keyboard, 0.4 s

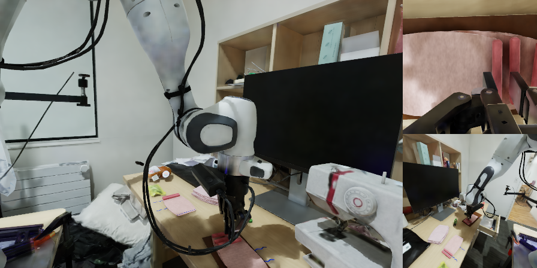R 87 328 469, -1 100 0, -35 -1 94, 19. Camera 374, 1 15 99, 100 -3 0

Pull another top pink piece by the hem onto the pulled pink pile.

> a1 f10 s2 q1 x1
